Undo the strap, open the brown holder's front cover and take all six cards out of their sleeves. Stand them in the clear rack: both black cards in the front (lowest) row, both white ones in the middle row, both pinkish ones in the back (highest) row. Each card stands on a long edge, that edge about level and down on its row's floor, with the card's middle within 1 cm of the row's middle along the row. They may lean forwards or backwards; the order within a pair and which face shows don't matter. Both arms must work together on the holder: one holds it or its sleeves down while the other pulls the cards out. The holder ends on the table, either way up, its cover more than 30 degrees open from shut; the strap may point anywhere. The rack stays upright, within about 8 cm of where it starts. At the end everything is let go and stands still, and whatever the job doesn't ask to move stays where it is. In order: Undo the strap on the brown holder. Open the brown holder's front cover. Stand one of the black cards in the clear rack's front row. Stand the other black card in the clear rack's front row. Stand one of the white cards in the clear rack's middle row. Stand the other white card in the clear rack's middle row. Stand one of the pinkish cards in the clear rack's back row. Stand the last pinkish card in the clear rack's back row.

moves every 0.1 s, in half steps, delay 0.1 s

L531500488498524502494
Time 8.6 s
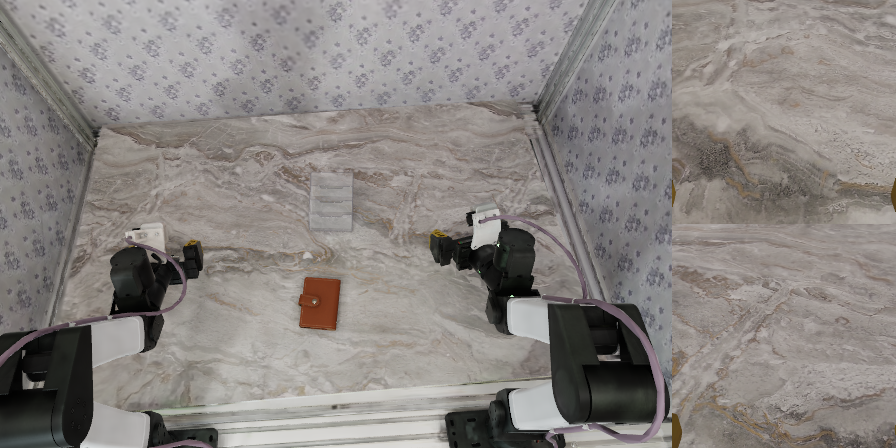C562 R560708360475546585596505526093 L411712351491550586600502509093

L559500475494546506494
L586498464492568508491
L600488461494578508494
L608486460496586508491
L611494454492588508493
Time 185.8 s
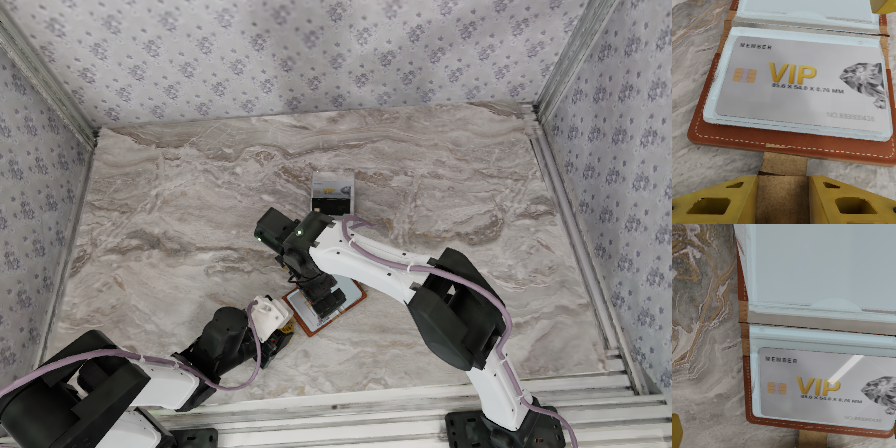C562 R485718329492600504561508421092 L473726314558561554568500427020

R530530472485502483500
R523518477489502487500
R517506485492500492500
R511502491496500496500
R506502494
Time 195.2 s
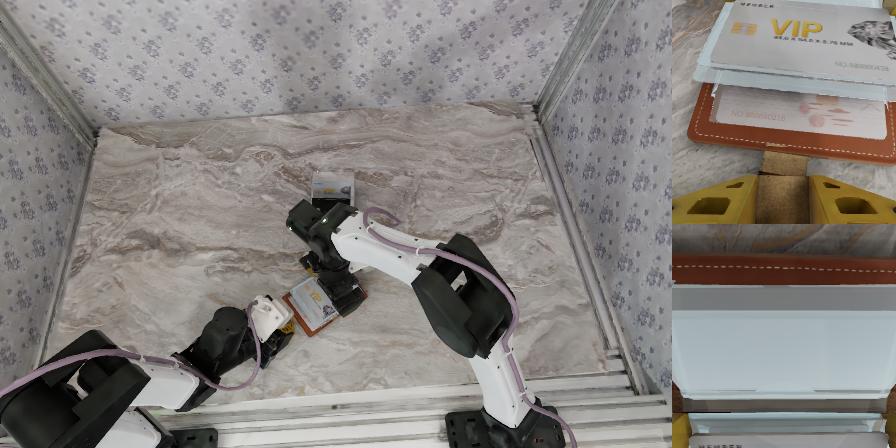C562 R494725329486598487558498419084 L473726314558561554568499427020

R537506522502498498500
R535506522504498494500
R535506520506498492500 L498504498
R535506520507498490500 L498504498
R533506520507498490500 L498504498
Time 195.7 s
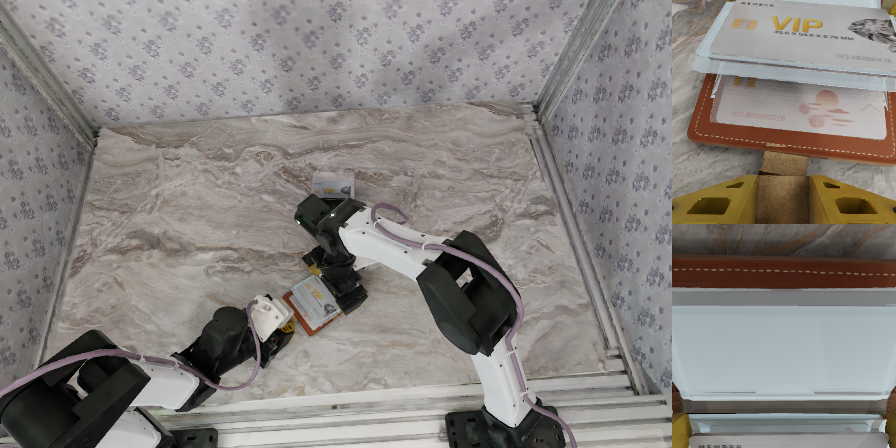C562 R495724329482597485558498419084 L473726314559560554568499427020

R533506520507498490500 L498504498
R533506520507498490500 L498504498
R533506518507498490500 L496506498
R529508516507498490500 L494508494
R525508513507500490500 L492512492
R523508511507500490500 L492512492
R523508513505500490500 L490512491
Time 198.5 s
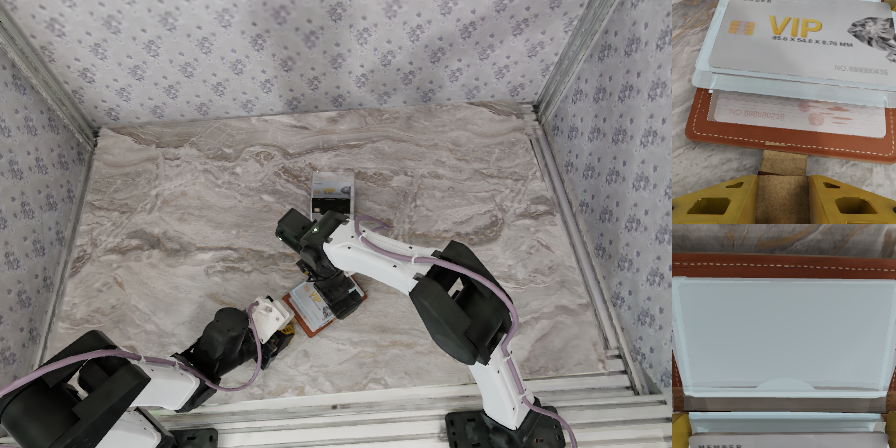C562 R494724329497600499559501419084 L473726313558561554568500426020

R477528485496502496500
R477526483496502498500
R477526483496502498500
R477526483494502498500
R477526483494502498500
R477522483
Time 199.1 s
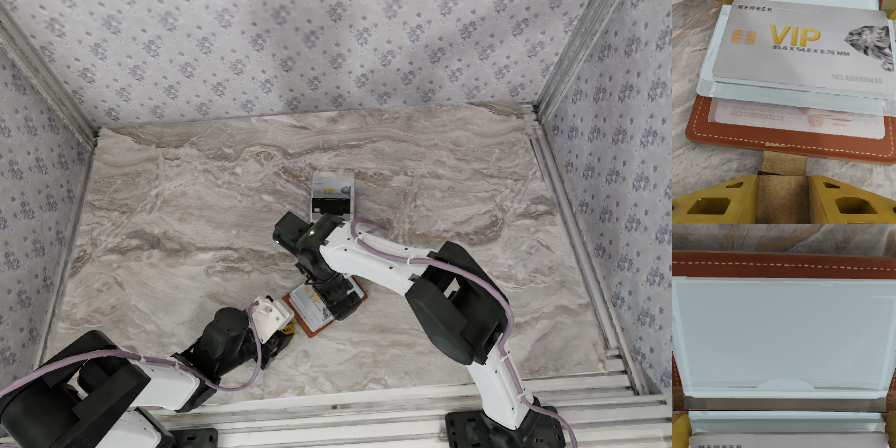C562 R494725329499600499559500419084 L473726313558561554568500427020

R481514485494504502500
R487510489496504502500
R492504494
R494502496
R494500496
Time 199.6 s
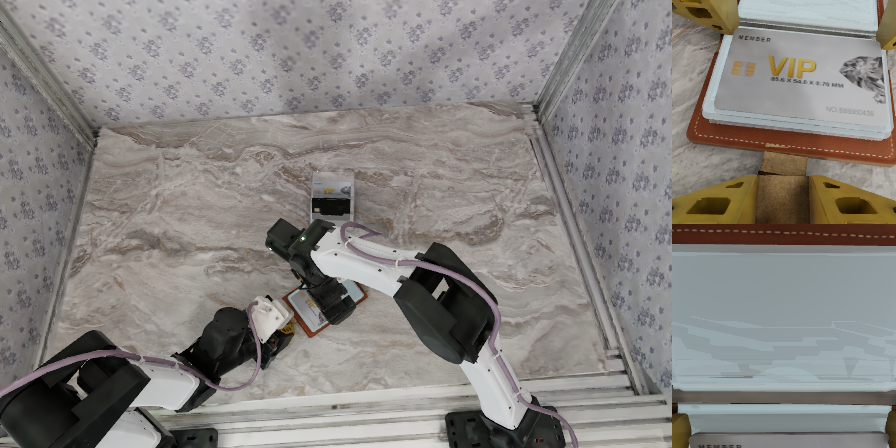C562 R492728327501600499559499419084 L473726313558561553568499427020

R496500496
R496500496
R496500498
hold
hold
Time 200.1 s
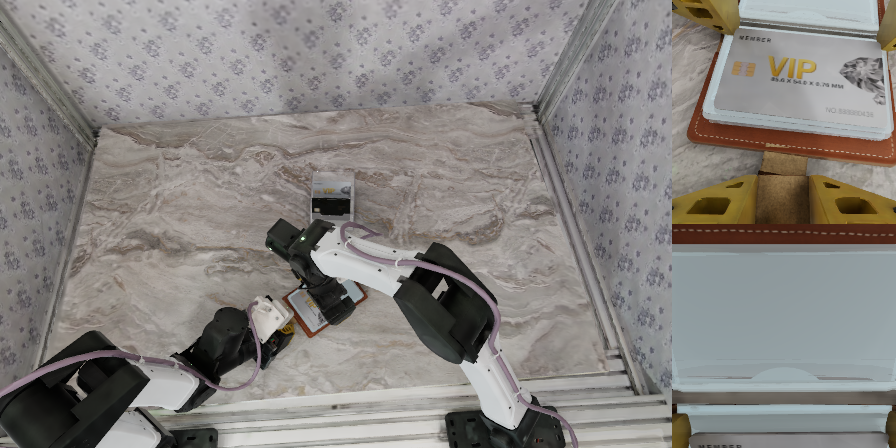C562 R492728327500600498558498418084 L473726313558561553568499427020

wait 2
R494500496
R490500493
R490500493
R490500495
R492498496
R492498496
R492498496
R492498496
R492498496
R492498496
R492498496
R492498496
R492498498
R492498498
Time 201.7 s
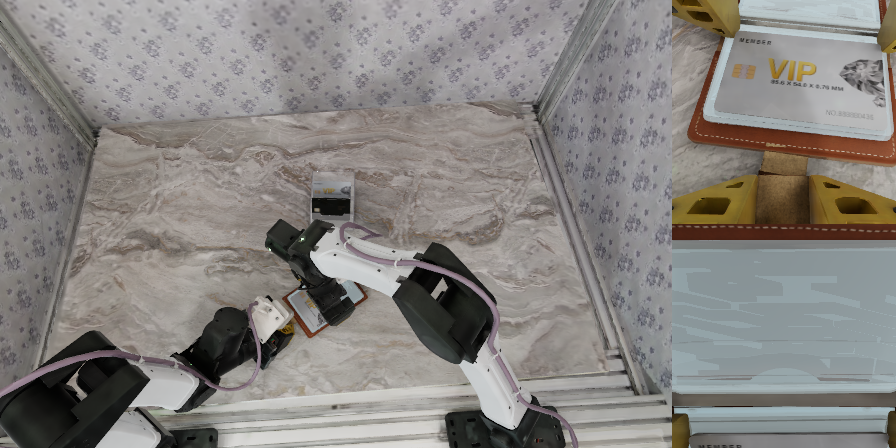C562 R492728327500600498557498418084 L473726313558561553568499427020

R494498498
R494498498
R494498498
R494498498
R494498498
R494500498
R494498498
R494498498
R494498498
R496500498
R496500498
R496500498
R498500500
R500500502
R502500504
R504498504
R504498504500498502514
R504500504500498502509
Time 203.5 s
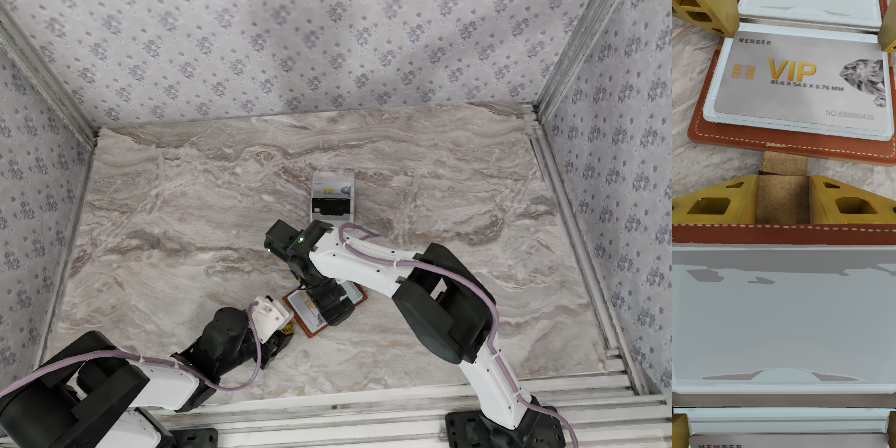C562 R492728327501600498558498418085 L473726313558561553568500427020

R504500504500500502507
R508498508
R508498508
R508498508
R508500508
R508500506
R508492506
R510486507
R510478507
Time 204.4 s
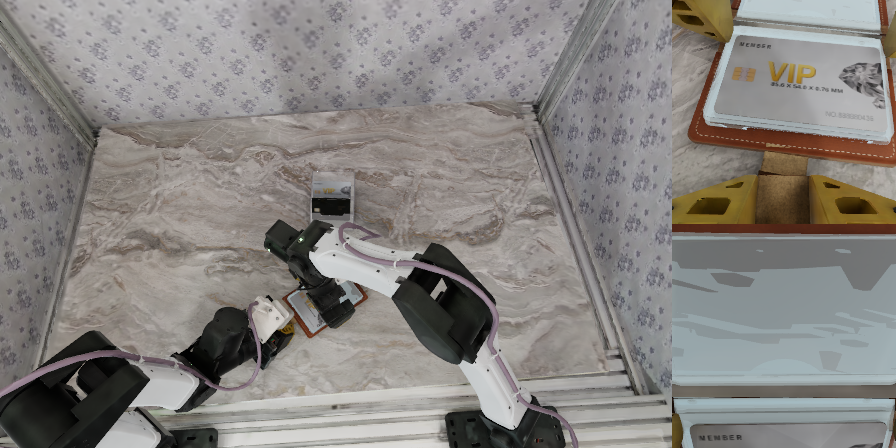C562 R491728326500600497558498418092 L473726313558561553568500427020

R508472506
R504464504
R500454502
R502456502
R504460502
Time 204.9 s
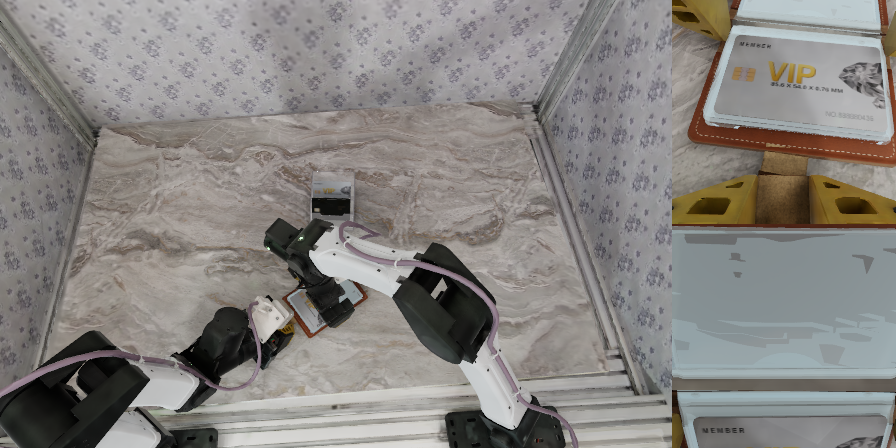C562 R489726326496600496558499419092 L473726313558562553568499427020

R518468503504502492500
R526472509507502490500
R527472511507502488500
R527472513509502488500
R525474511507504488500
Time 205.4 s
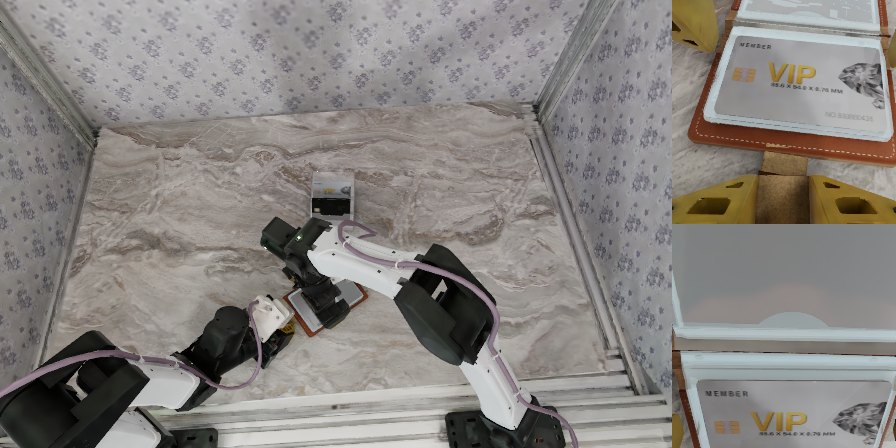C562 R488725325495600494559498419092 L473726314558561553568499427020

R525482511507504490500
R524494509505504490500
R518502507504502492500
R512506505502502494500
R506506502
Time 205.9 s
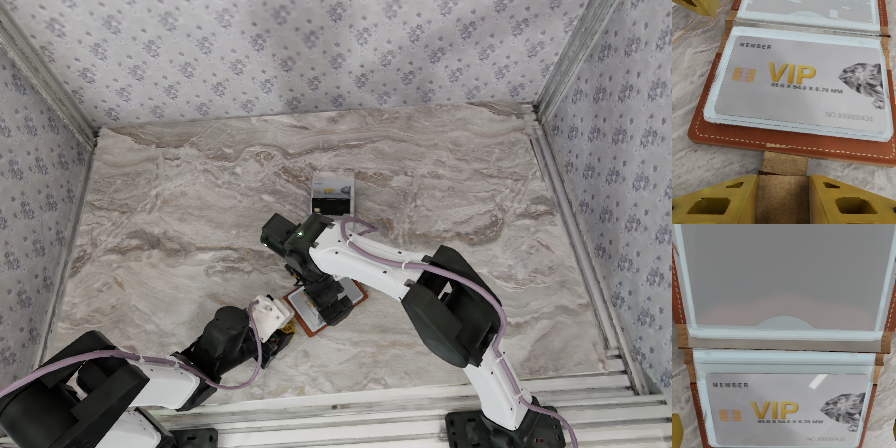C562 R490722326498600497559499419092 L473726314558561553568499427020

R504506502
R500506500
R500506498
R500506498
R500506498
R500506498
R500506498
R500504498
R500504498
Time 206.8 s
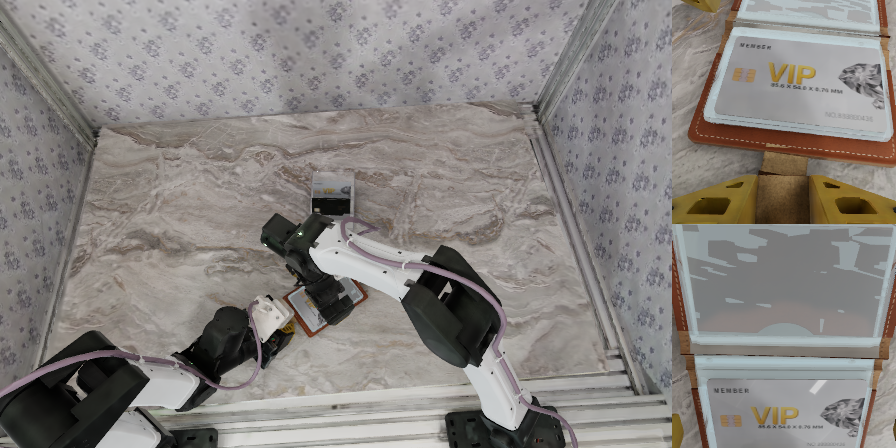C562 R490722326499600498559499419092 L473726313558561554568500427020

R500504498
R504514500
R508520502498502500500
R508524504
R501522510
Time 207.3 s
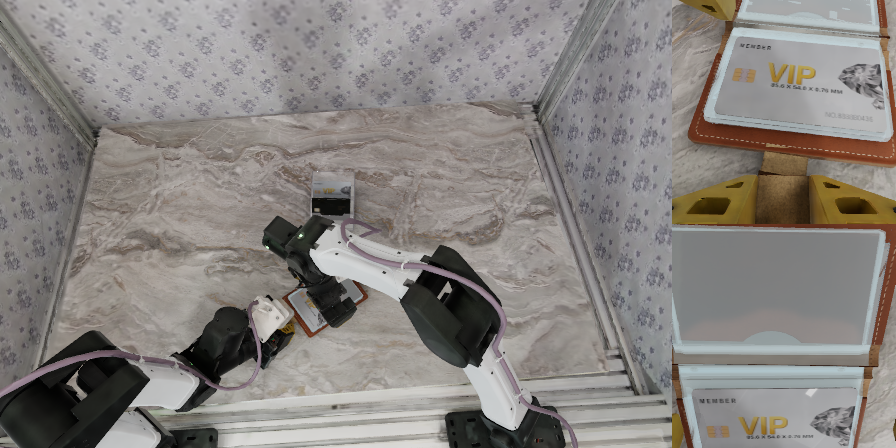C562 R492723325501600496559496419092 L473726313558561554568500427020

R495522514504504504500
R493520514504502506500
R491522514504502506500
R491524512
R491520514
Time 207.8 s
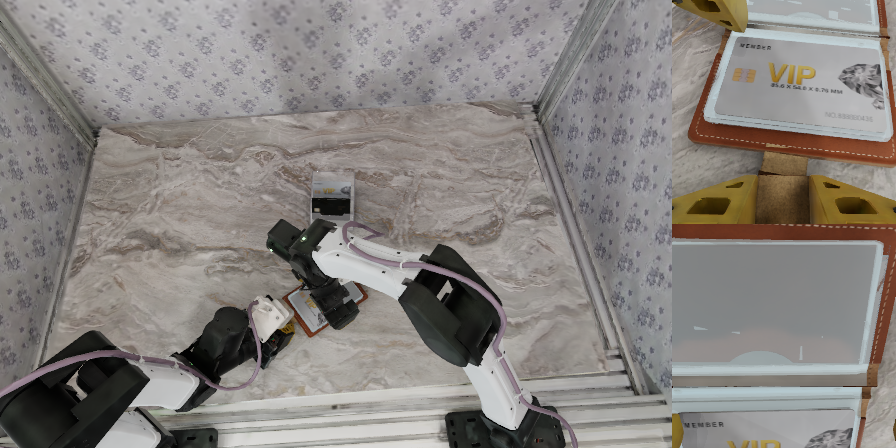C562 R493726325501600496558496419092 L473726313558561554568500427020

R491516514
R491514512
R493512512
R493514510
R495512510
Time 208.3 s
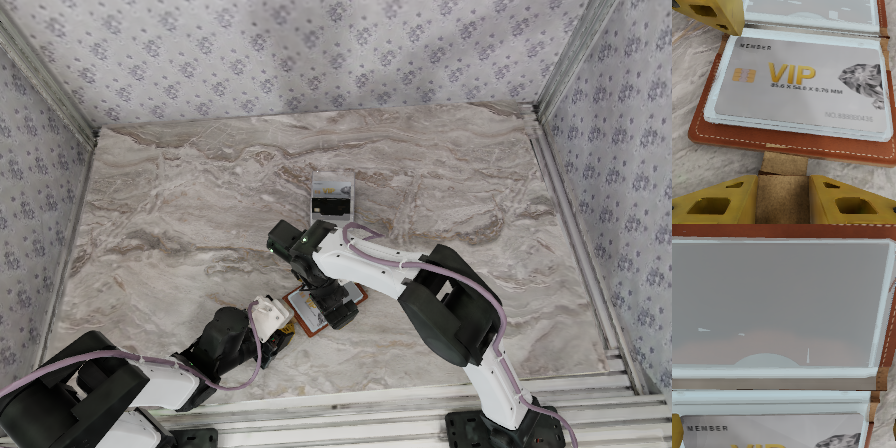C562 R493726325500600497558498419092 L473726313558561554568500427020

R496512508
R498512504
R498510500
R500510498
R500506498
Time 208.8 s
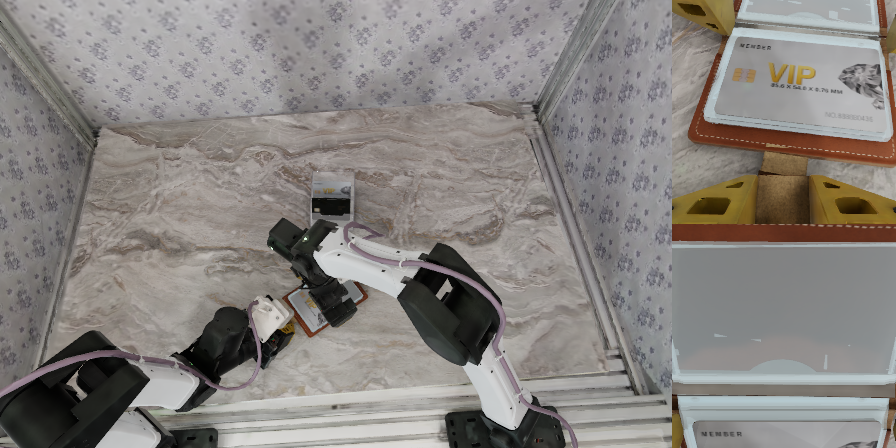C562 R492727327498600498557499418092 L473726313558561554568500427020

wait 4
R500502498
R498504500
R498504500
hold
hold
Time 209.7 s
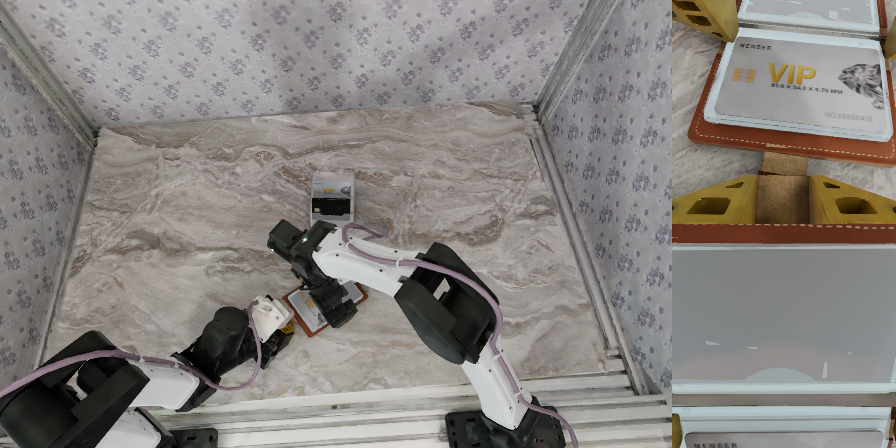C562 R492729326499600497557498418092 L473726313558561554568500427020

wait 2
R498498500500500500494
R498498500500500500494
R498498500500500500488
R500498498500500500488
R498498498500500500490
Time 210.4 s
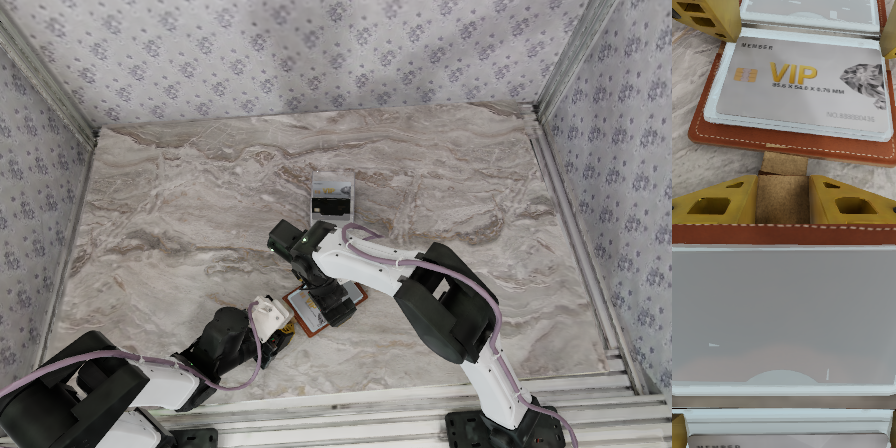C562 R492729327499600498557499418084 L473726313558561554568500427020

R500498498498500500492
R500498498498500500494
R500498498498500500494
R500498498500500498504
hold
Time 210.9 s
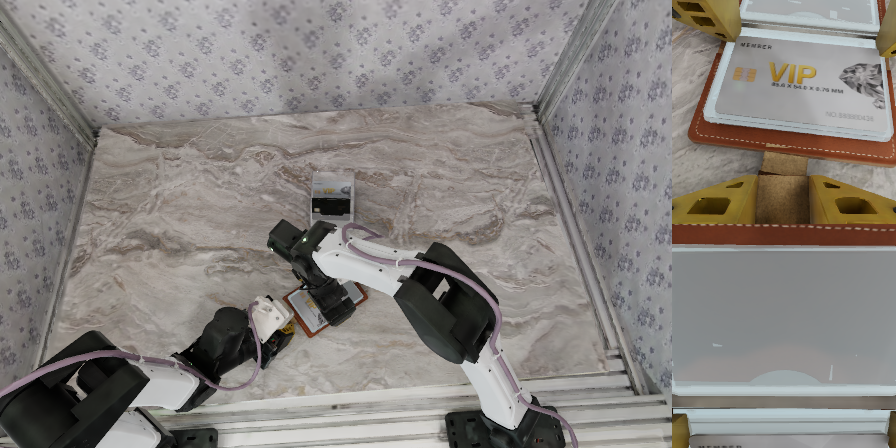C562 R492729327499600498557499418084 L473726313558561554568500427020

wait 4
R502492500498500502500
R506486502
R510482505494500508500
R514478509491500512500
R514478507491500512500
R512478505496500508500
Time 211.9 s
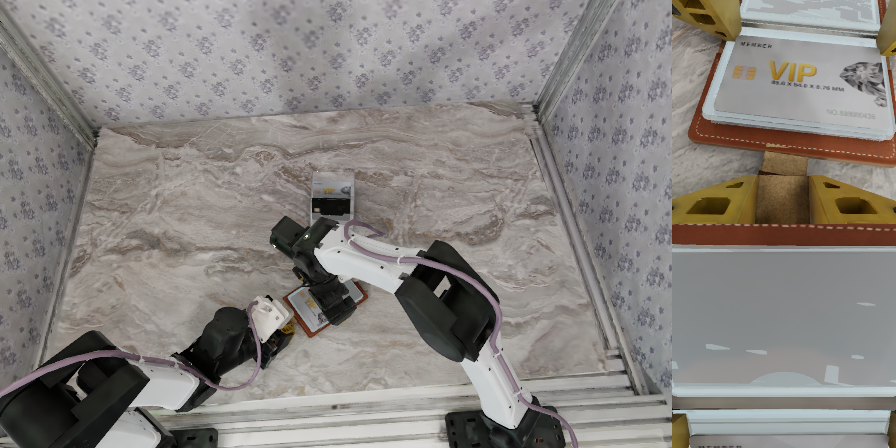C562 R492729327496600494558497418084 L473726313558561553568499427020

R514480507
R514480507
R514480507
R514480507
R514480505
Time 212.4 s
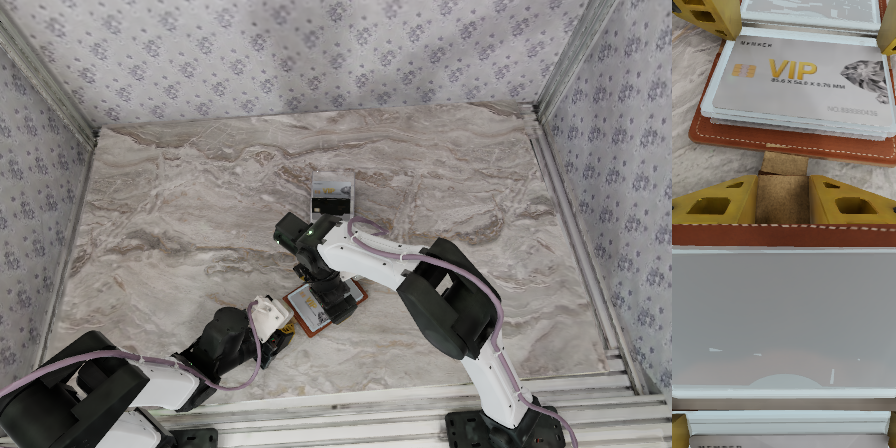C562 R492728327494599491558496418084 L473726313558561553568499427020

R512482505
R508490500
hold
R498502496
R498502496
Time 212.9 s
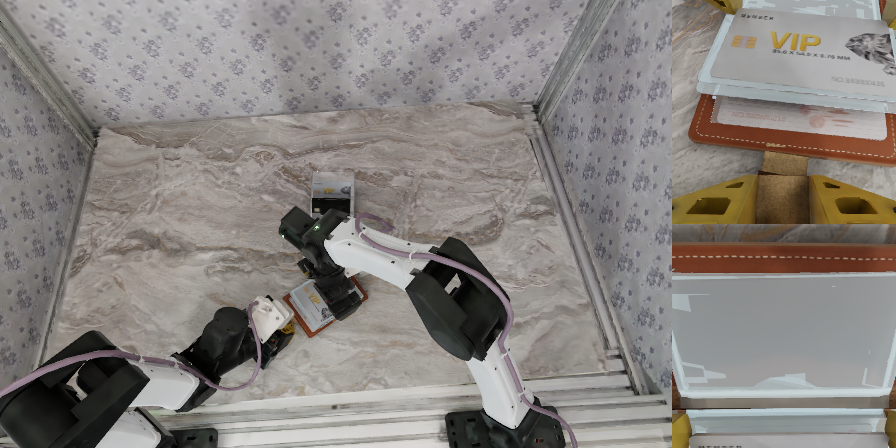C562 R494726328493599492556498417084 L473726313558561554568500426020

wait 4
R496506500504498496500
R492510496506498492500
R490514495509498490500
R488516493509500488500
R484518491504500492500
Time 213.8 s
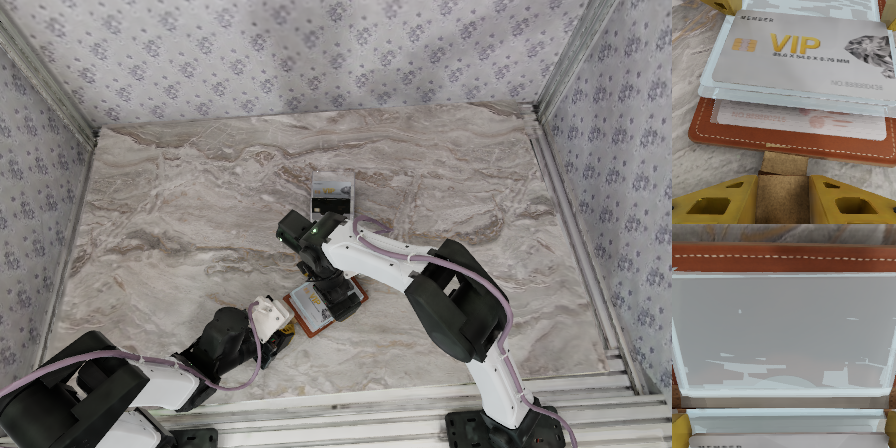C562 R494726328497600496556499417084 L473726313558561553567500426020

R482520491
R481520489
R477520487
R477520487
R477520487
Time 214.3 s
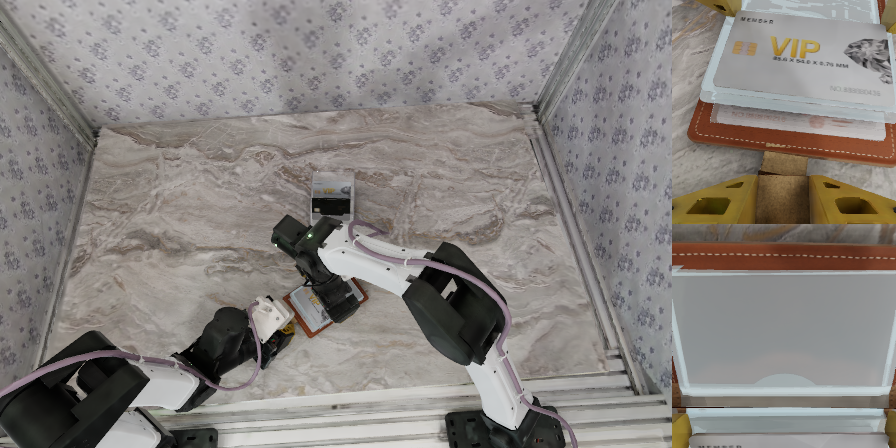C562 R494726328499600500556500417084 L473726313558561553567500426020

R479520487
R479520487
R481518489
R486514491
R490506495
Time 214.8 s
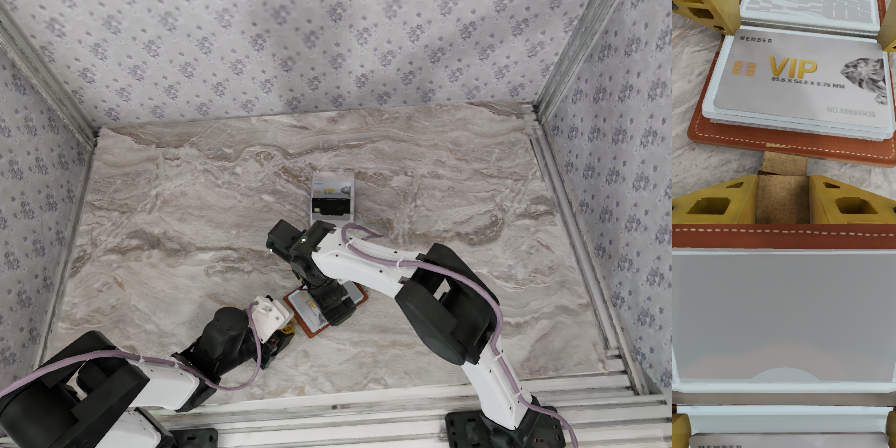C562 R492728327500600499557499418084 L473726313558561553568499427020

R494500498
R494500498
R494500498
R494500498
R494500498
R494500498
R494498498
R496500500
R496500500
R494498500
R498498500
R500498502
R502498504
R504498504
R504498504500500502514
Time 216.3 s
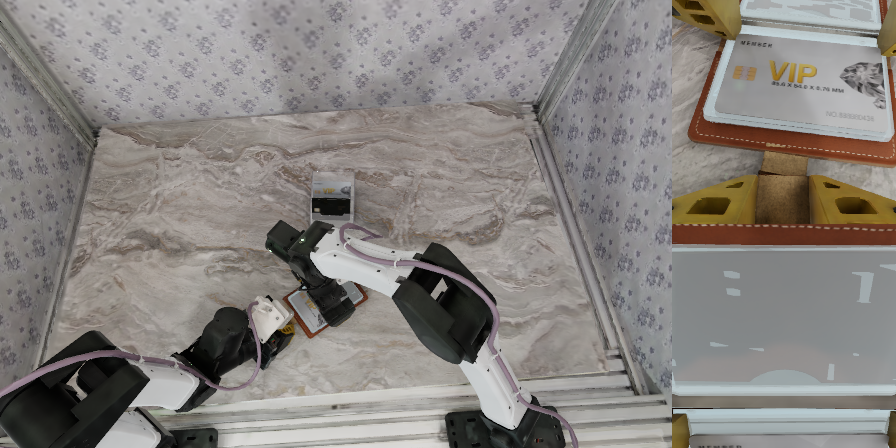C562 R492728327500600498557498418084 L473726313558562553568499427020

R504498504500500502509
R504498504502500502507
R506500506
R506498506
R506500506
R506500506
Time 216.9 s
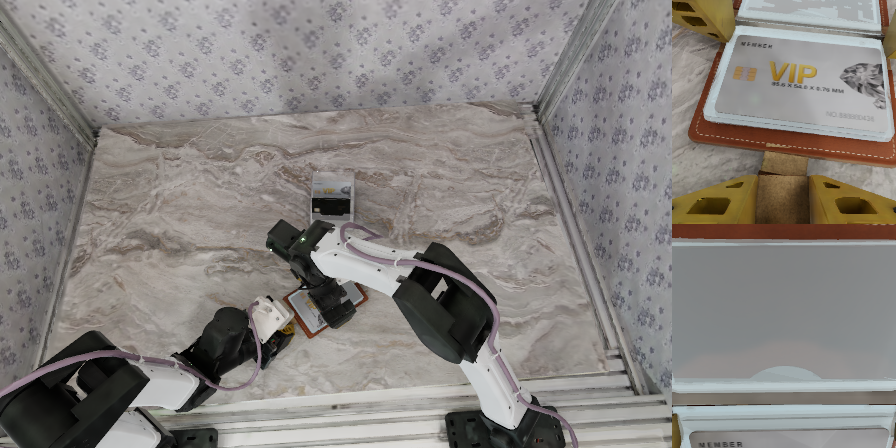C562 R492728326499600496556497417092 L473726313558561553568500426020

R506500506
R506492508
R508482508
R508486508
R508490508
R506492506
R506496506
R506496506
R506496506
R506496506
R506496506
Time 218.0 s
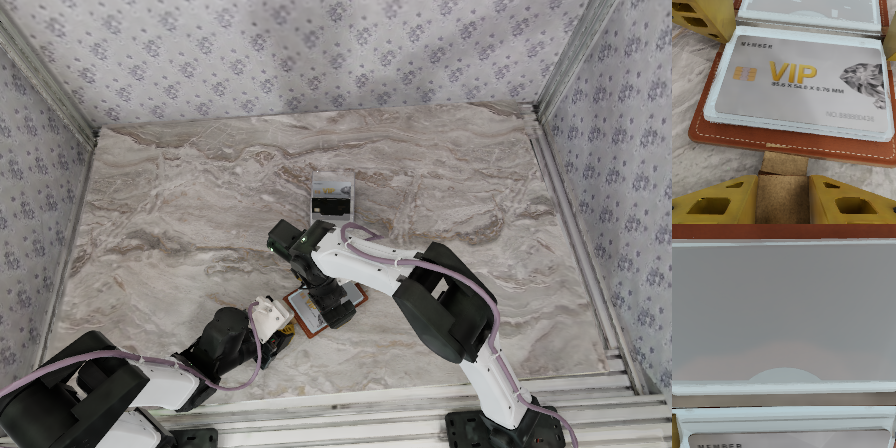C562 R492729326499600496556498417092 L473726313558561553568500426020

R506496506
R506496504
R504496504
R504496504
R504496502
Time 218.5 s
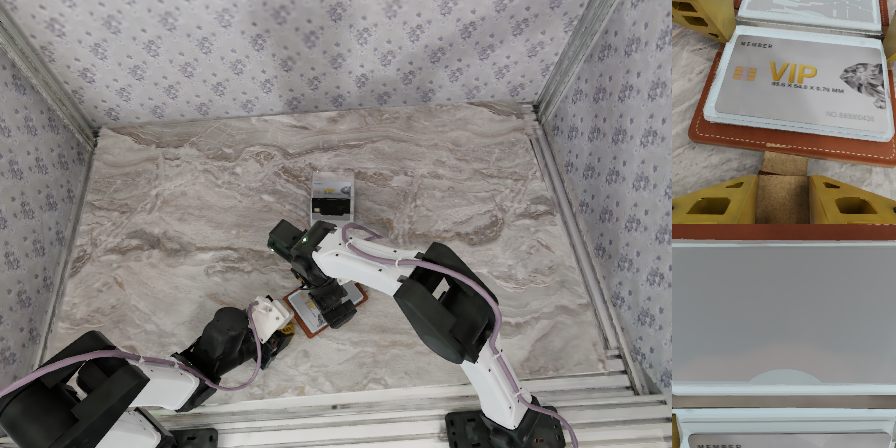C562 R492729326498600497557498418092 L473726313558561553568499427020

R504496502
R502496502
R502496502
R502496502
R502496502
R502496502
R502496502
R502496502
R502496502
R502496502
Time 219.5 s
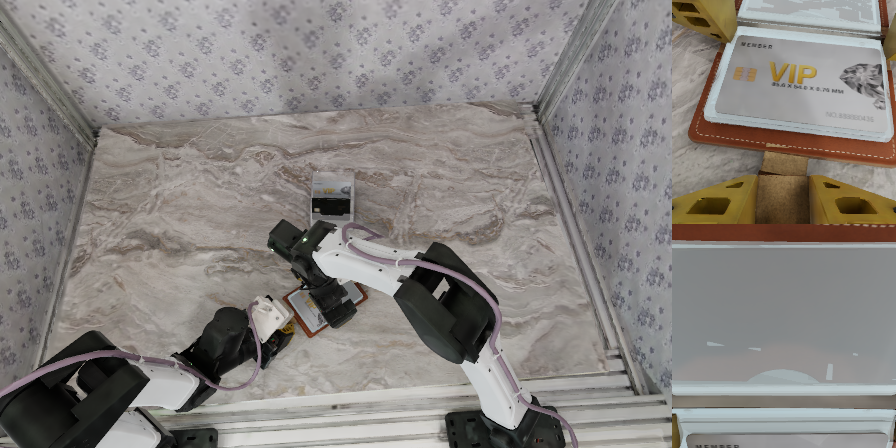C562 R492729327498600497557499418092 L473726313558561554568499427020

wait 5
R500494500
R500496498
R500496498
R500496500
hold
hold
hold
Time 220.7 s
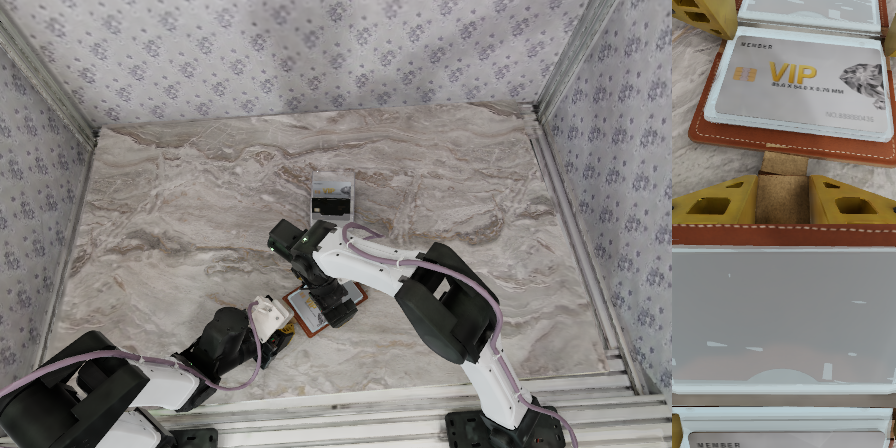C562 R492728327499600497557499418092 L473726313558561554568499427020

hold
hold
hold
hold
R500502500
hold
hold
hold
hold
hold
R500504498
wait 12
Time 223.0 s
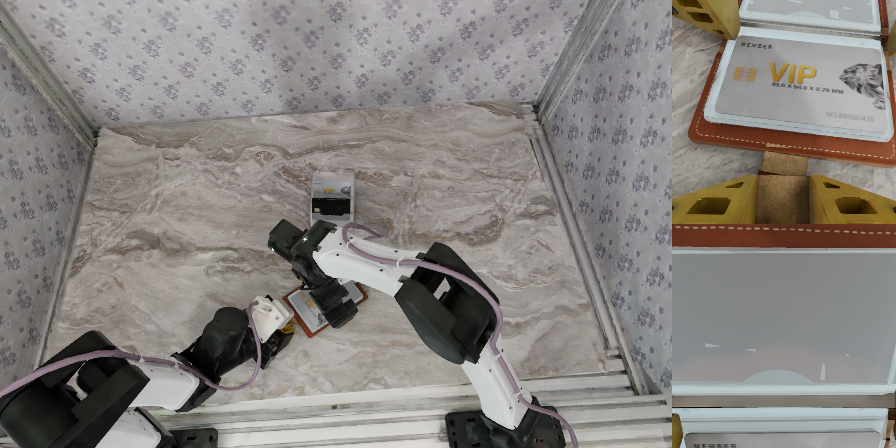C562 R492728326499600497557498418092 L473726313558561554568499427020

R498500504
R496500502500500500494
R496500502500500500494
R498500502500500500488
R500500500498500500489
R500500498498500500492
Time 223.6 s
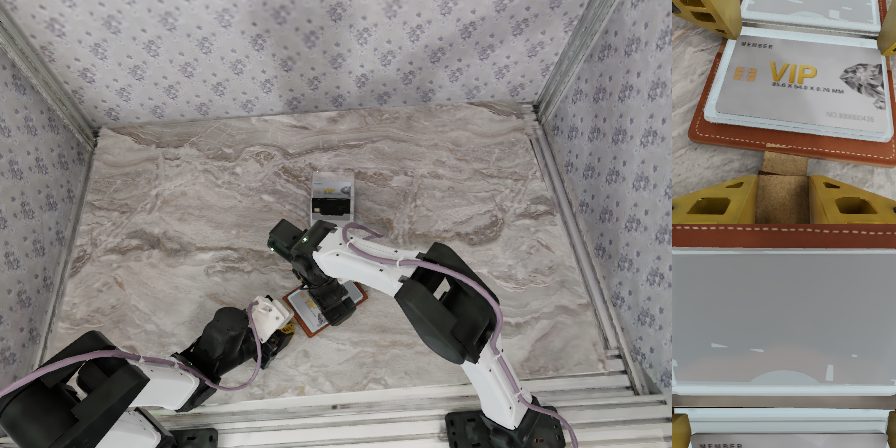C562 R492728327499600498557499418084 L473726313558561554568499427020

R500500498498500500494
R500500498498500500494
R500500498498500500504
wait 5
R502494498
R504486500
R508482502494500504500
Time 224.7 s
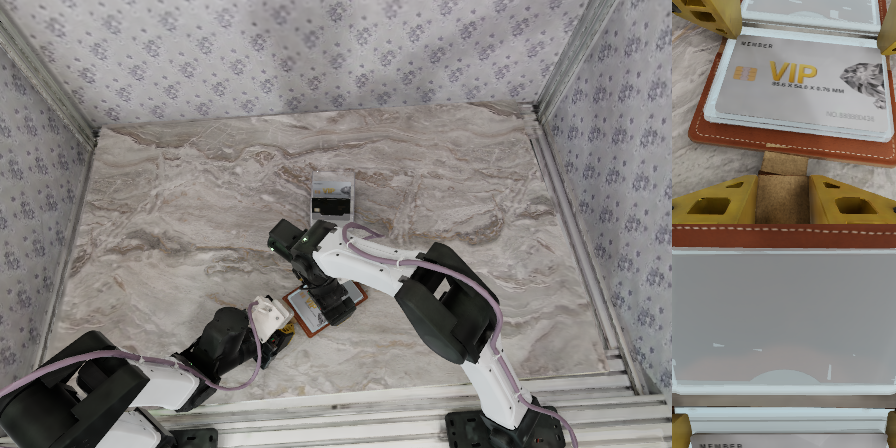C562 R492728327499600498557499418084 L473726313558561554568499427020

R514480507491500510500
R514482507493500510500
R512484505496500506500
R510488503
R508492500
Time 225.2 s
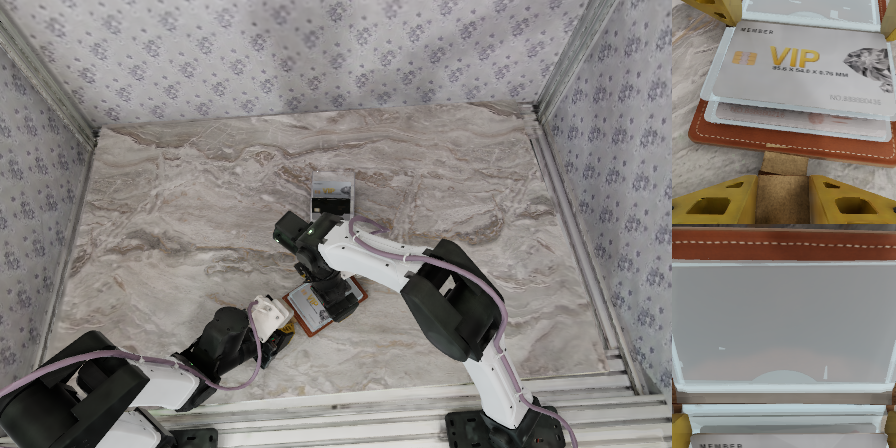C562 R493726328496600495558498418084 L473726313558561554568499427020

R508492500
R508492500
R506492500
R506494498
R504498496
R502502496
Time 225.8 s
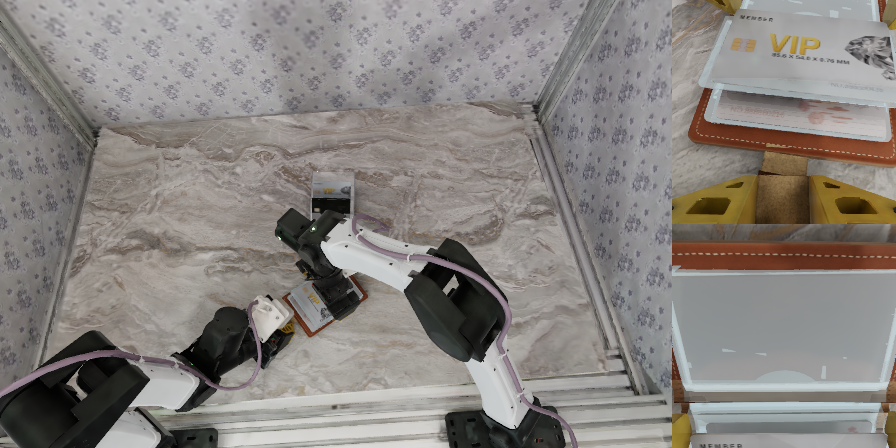C562 R494725328495600495557498418084 L473726314558561554568500427020

R500504496
R500504498
R500504498
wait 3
R506500502496498506500
R512498507491498512500
R519498513489500513500
R523498515489500513500
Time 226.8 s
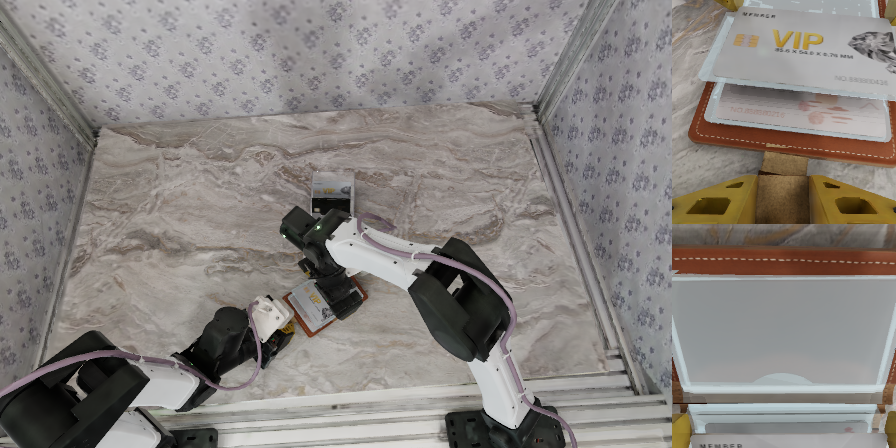C562 R496725329491599492556498418084 L473726313558561554568500427020

R521500515493498510500
R517500515498498506500
R511496511
R515498515504496498500
R519498517504498496500
